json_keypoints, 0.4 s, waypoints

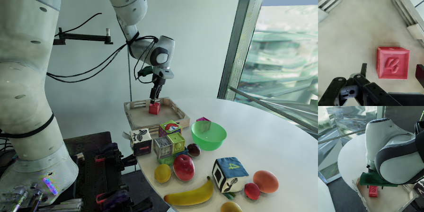R 471 320 90, -14 11 -98, 61 79 0, 76. Camera 189 -449 493, 33 82 -47, 93 -36 4
{"arm": {"points": [488.5, 307.2, 207.6, 442.2, 282.4, 89.5, 500.8, 358.3, 89.5]}}

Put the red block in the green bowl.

{"arm": {"points": [492.0, 321.8, 155.2, 447.3, 296.5, 36.6, 507.0, 371.7, 36.9]}}
